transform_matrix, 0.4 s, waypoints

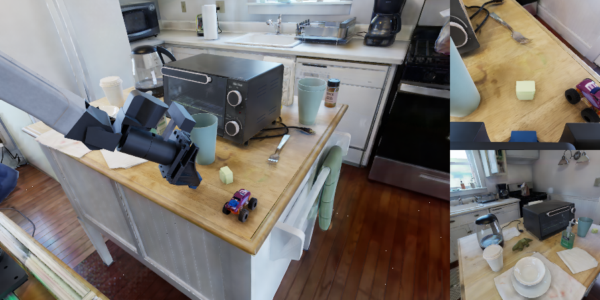R 362 -226 36, 66 -43 -62, -56 -83 -2, 29. Camera 7 -555 423, 70 46 -54, 52 -85 -5
matrix: 0.504 -0.560 0.658 0.362 -0.360 -0.829 -0.429 -0.226 0.785 -0.021 -0.619 0.036; gripper: 0.029

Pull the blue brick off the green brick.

matrix: 0.644 -0.668 0.373 0.345 -0.593 -0.744 -0.308 -0.205 0.483 -0.023 -0.875 0.037; gripper: 0.015
